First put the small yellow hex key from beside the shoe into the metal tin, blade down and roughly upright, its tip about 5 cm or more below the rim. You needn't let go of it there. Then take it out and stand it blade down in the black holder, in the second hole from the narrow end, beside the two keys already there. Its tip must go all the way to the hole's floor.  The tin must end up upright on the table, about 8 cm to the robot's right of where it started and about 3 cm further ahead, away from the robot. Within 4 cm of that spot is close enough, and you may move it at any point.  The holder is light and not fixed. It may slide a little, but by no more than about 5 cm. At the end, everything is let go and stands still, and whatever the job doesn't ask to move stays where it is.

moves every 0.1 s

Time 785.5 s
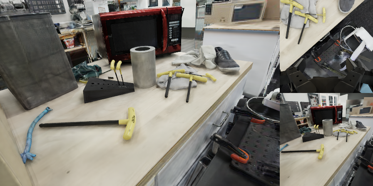C530 R576503371501600497600499508085

R486504508500495500473
R473509516500490500473
R454516527501483500474
R446519531501480501490
R439521535501477501500
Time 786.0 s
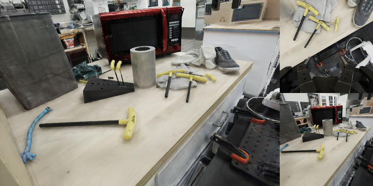C530 R560508381501600498596500529058

R440520535500477501500
R439521535500477500500
R439521535500477500500
R439522534501478500500
R440522534501479501500
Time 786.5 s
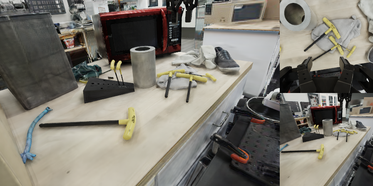C530 R532517397500600500579500561058

R441525533500484500500
R443526533500487500500
R452525527500494500500
R462522522
R474517514
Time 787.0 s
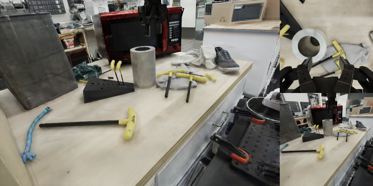C530 R509526410499600501570500571058

R481513509
R491507503
R496504501
R500502499
R500502499
R500502499
R500502499
R500502499
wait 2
R500507500
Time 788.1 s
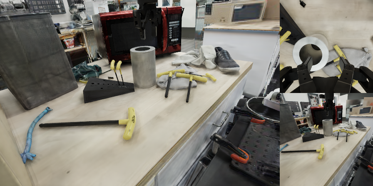C530 R506529412500600501570500571058

R500513500
R499521500
R499525500
R499528499
R499528499
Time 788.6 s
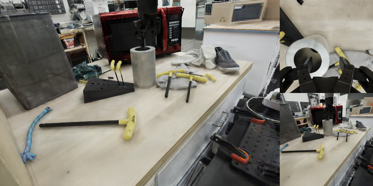C530 R506538412500600501570500571058

R499521499500500499482
R500514500500500499482
R500507500500500500483
R501504500
hold
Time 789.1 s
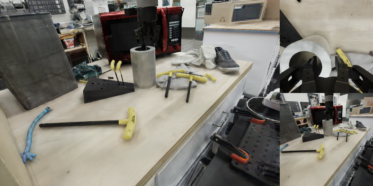C530 R505543412500600500570500571040

hold
hold
hold
R501499501500500500460
R500498501500500500460
R500498500500500500461
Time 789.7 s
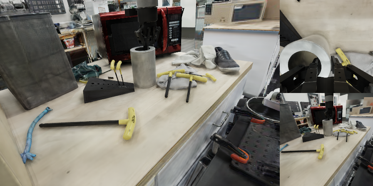C530 R506544412500600500570500571022

R500499500500500500477
R500499500500500500480
R500499500500500500480
R498493502500500500480
R497486504
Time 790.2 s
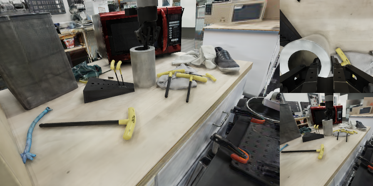C530 R505542412500600500570500571020

R495479508
R495475511
R500481524
R505489534
R510497541
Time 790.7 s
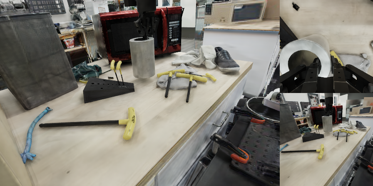C530 R506535421500600500570500571020

R510497541
R509502537
R507506533
R504513519
R501516509
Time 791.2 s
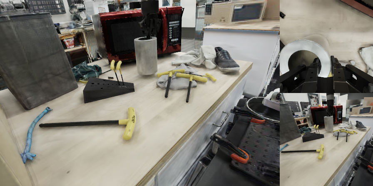C530 R510539434500600500570500571020

R499514502
R499510502
R499506501
R499505501
R499504501
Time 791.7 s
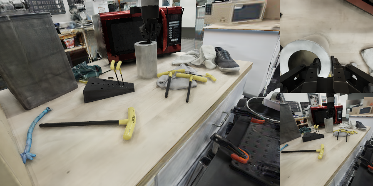C530 R510543435500600500570500571020

R499503501
R499502501
hold
hold
hold
hold
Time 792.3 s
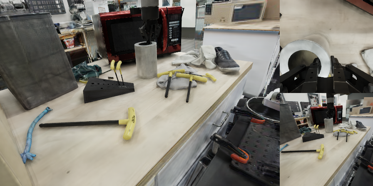C530 R509543435500600500570500571020

R500500500500500500537
R500500500500500500537
R500489500500500500537
R500477500500500500528
R510465495501496503515
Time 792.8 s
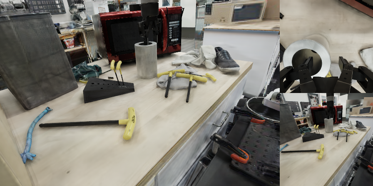C530 R510539435500600500570500572057

R520461490502493506500
R543473480505486513500
R557489474507481518500
R568505469509478522514
R566510470508478522514
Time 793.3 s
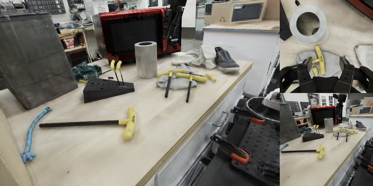C530 R531532425474596506548507588064

R564519470508478521514
R562524470508478521500
R561529470508478520500
R561530471508479520500
R554536474507481518500
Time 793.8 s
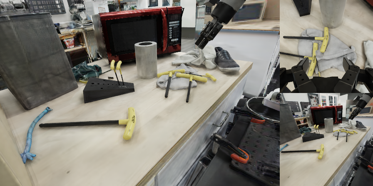C530 R560544413442582503512505599072

R548540476506484516500
R535539482504488511500
R526535486502492508500
R514526491501496505500
R510519493500497503500
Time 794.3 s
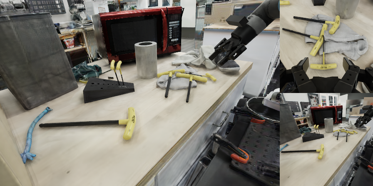C530 R574559407431572498496499600072

R504510495
R502506496
R500503497
R500502497
R500502497
R500501498
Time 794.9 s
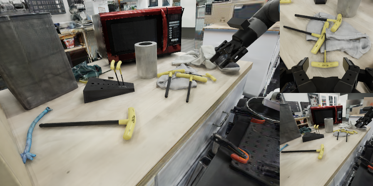C530 R574561406430572497495499600072

hold
hold
R497504499500500500460
R493508499500500501460
R488513498500501501460
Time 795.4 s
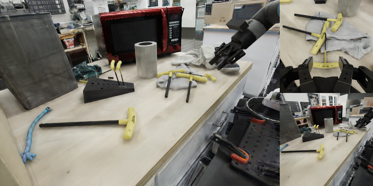C530 R573563406430571497495499600048

R485515498500501501461
R485516498500500500476
R487515498500500501486
R490514498
R491514498
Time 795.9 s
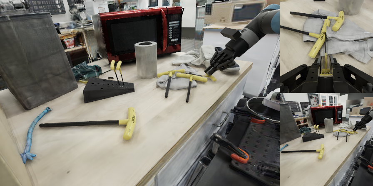C530 R568570405429571498496499600016

R493511499
R494508499
R497503500
R498501499
hold
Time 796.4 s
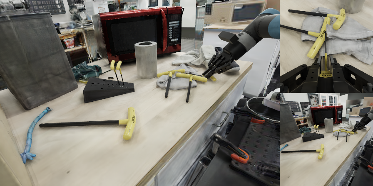C530 R566572405429571498496499600016

hold
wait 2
R499499500500500500484
R499499501500500500484
R500499501500500500485
R500500501500500500494
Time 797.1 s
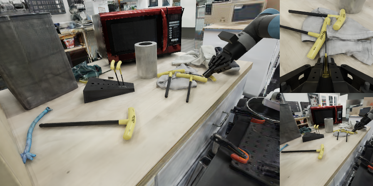C530 R566572405429570498496500600006

R500500500500500500494
R500500500500500500494
R500486500
R500472500
R498453501504497499494
R497445501507495498494
R492447501515488495494
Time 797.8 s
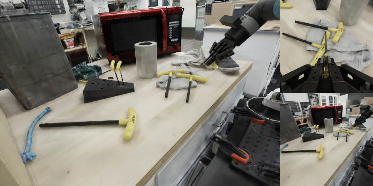C530 R565556405430572498492494599006

R489456501521484494494
R486467501526480493494
R486472501527480493494
R485478501527479492494
R485480501528479492494
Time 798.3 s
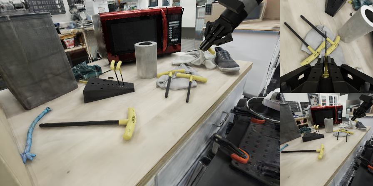C530 R559542405438578508460459582006

R485482502528478492494
R485482502528478492494
R485484501527479492494
R485484501527479492494
R485484501528479492494
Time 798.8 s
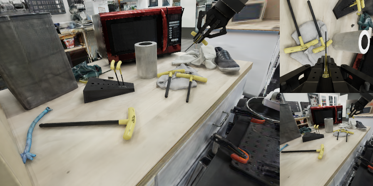C530 R552534406442579523432439540006

R484484501528479492494
R484484501528479493494
R485484501527479493494
R485485500527479492494
R485485500527479492494
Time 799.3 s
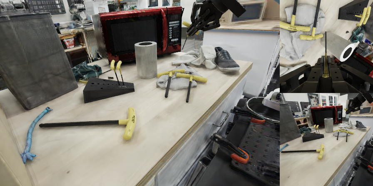C530 R544525407441572537420442486006

R484486500527479492494
R485487500527479492494
R484487501527479492494
R483487502526479492494
R480487504526479492494
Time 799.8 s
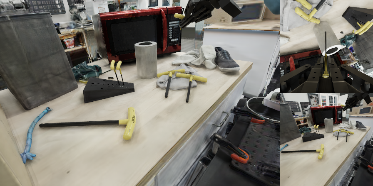C530 R536518407435561545427468439006

R478487506527479492494
R478488510524481493494
R478489512519484494494
R482493511513490496494
R486495508509493497494
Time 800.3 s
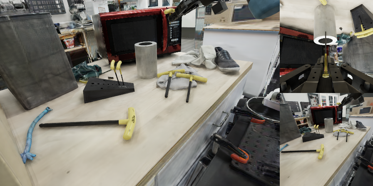C530 R527513411429553547444498417006

R494498504504497499494
R497499502
hold
hold
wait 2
R491501507
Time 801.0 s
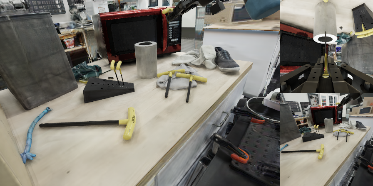C530 R526513412428552546446500416006

R481501514
R468502522
R462503526
R458505528
R458506528
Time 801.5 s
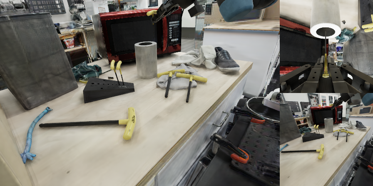C530 R510514423428552546446500416006

R470518520
R483530512
R495539504
R498540501
R500535499
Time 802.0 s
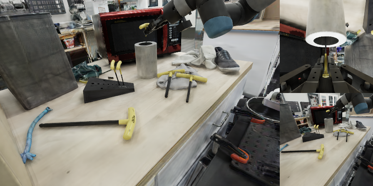C530 R504527427428552547446500416006

R500529499
R500519499
R500514499
R500508499
R500505499
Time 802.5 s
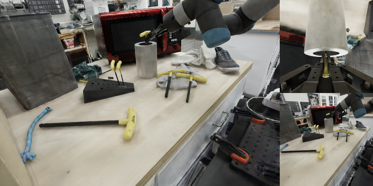C530 R504533427428552547446500416006

R500503499
R501503499
R501502499
R500502499
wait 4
R500488500
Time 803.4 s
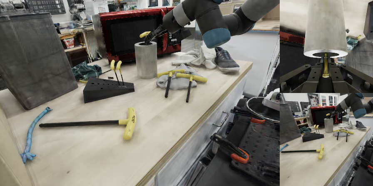C530 R504534427428552546446500416006

R500475500
R500457500
R500447500
R496448489501493500494
R492455478501487500494
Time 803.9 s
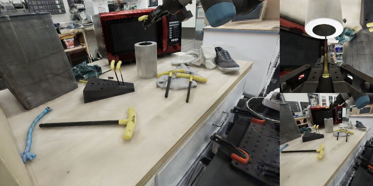C530 R503516425427553543450500414006

R486475463501479501494
R483488456500475501494
R481501452500472501494
R482502452500472501494
R481514455501474501494
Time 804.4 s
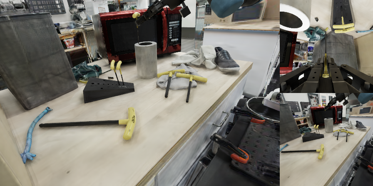C530 R495514405415552510488499401006

R480525456501476500494
R481542470500484500494
R484551482500491500494
R487559494
R488559496
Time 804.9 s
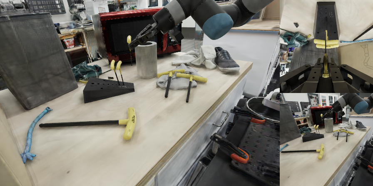C530 R488535394415552494507500400006

R490547498
R492533498
R496518499
R497514499
R499507499
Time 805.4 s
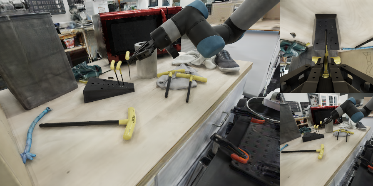C530 R485547394415552494507500400006

R499504499
hold
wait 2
R495507500
R489513499
R490513499
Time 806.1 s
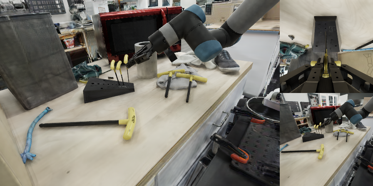C530 R483550394415552493508500400006

R495508499
R499503501
hold
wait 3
R500501500
R500502500
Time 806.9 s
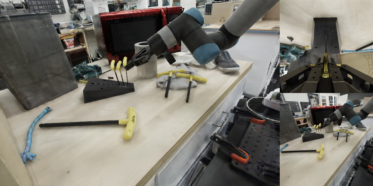C530 R482552394415552493508500400006

R500502500
R500503500
R500503500
R500502500
R500502499
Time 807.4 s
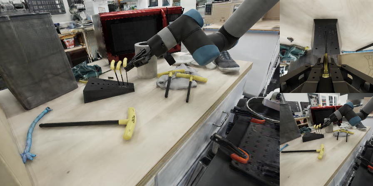C530 R482553394415552493508500400006

R500502499
R500503500
R500504500
R501504500
R501502500
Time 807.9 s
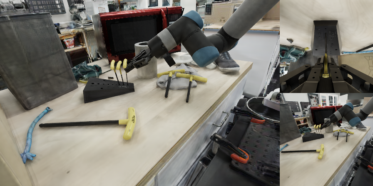C530 R482554394415552493508500400006

R501502499
R500503499
R500503500
R500503500
R501503500
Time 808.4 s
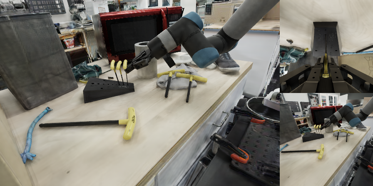C530 R482555394415552493508500400006

R501503500
R501503500
R500503500
R500504500
R501503500
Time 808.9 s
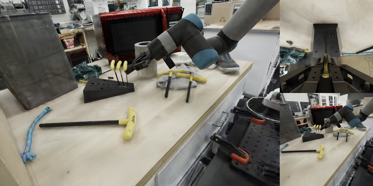C530 R482556394415552493508500400006

R501502500
R501502500
R500503500
R501503500
R501503500
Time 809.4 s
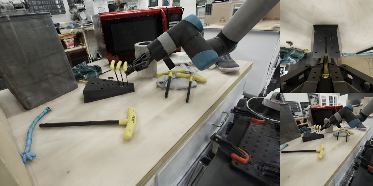C530 R482557394415552494508500400006

R500500500
hold
R501499500
R501498500
hold
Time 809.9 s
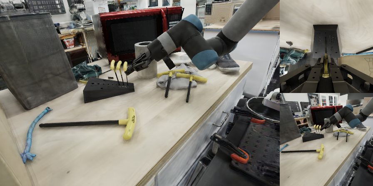C530 R482557394415552493508500400006

hold
hold
R501499500501500500522
R501500500501500500522
R507498500500500500522
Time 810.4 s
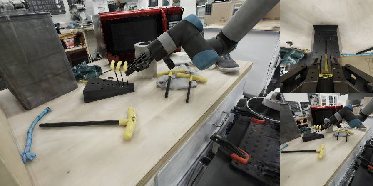C530 R482557394415552494508500400023

R514495501500500500510
R523488502
R528483502
R530473502
R529467502
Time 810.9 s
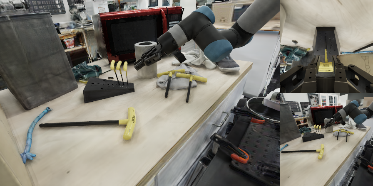C530 R493550394415552494508500400028

R522470502
R515478501
R507490500
R503495500
hold
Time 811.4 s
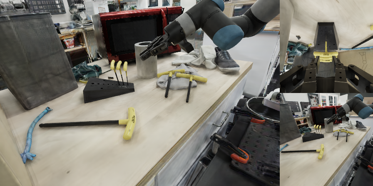C530 R498543395415552494508500400028

hold
hold
hold
hold
hold
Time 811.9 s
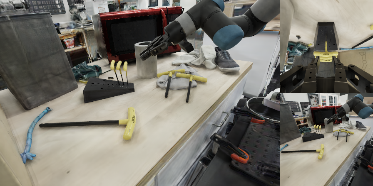C530 R498543395415552494508500400028

hold
hold
hold
hold
hold
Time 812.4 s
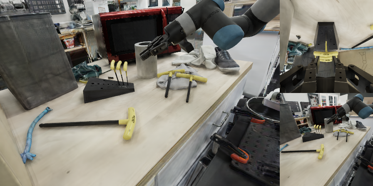C530 R498542395415552494508500400028

done
